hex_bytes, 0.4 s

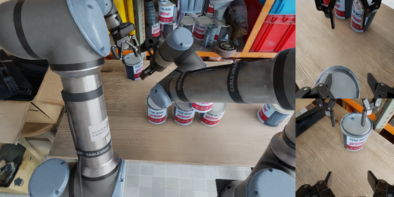R -12 618 608, -34 86 37, 73 0 68, 76. L -102 618 704, 34 87 -37, -73 0 -68, 76. Camera 754, -2 80 60, 100 3 0

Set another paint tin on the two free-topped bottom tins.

8E28A987988580B71121F7307DD77C88C7F171B20C
